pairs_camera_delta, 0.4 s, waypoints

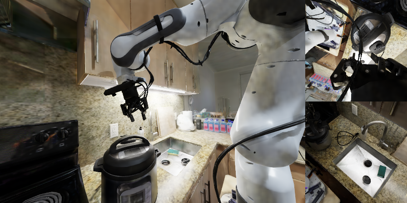R -70 90 444, 28 96 3, -89 25 38, 61. Camera 582, -3 -100 2

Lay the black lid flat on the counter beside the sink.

position x=-43 y=+14 z=-29 rotation rx=+11.8 ry=+33.8 rz=+3.2 grip=-1
